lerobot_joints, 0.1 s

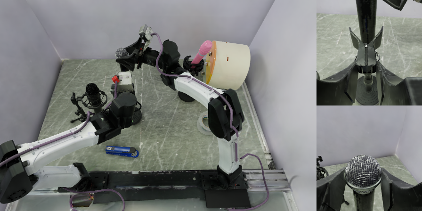R joints 35 118 98 36 -41 11, 423 131 344, 23 95 20, 97 -23 -1, 52. L joints -53 71 50 5 -56 -14, 318 117 256, 98 9 -16, 9 -100 0, 28. Camera -124 6 855, 52 -3 -85, -2 -100 2
{"right_j1.pos": 34.6, "right_j2.pos": 118.4, "right_j3.pos": 97.5, "right_j4.pos": 36.2, "right_j5.pos": -40.8, "right_j6.pos": 10.9, "right_grip.pos": 61, "left_j1.pos": -53.1, "left_j2.pos": 71.1, "left_j3.pos": 49.8, "left_j4.pos": 5.0, "left_j5.pos": -56.4, "left_j6.pos": -13.5, "left_grip.pos": 32}

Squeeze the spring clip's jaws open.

{"right_j1.pos": 35.0, "right_j2.pos": 117.2, "right_j3.pos": 96.1, "right_j4.pos": 36.3, "right_j5.pos": -40.3, "right_j6.pos": 11.3, "right_grip.pos": 13, "left_j1.pos": -53.8, "left_j2.pos": 69.6, "left_j3.pos": 48.7, "left_j4.pos": 5.1, "left_j5.pos": -57.2, "left_j6.pos": -13.5, "left_grip.pos": 0}
